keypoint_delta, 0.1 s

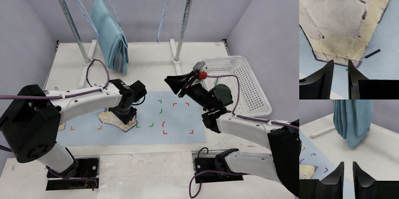R 91 481 333, -77 -13 62, 62 7 78, 12. L -87 654 213, -17 98 7, 64 6 77, 19. Camera 692, 2 90 44, 100 -3 0

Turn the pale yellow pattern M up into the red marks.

R500500500497499497503500504 L493501492532498530493504494
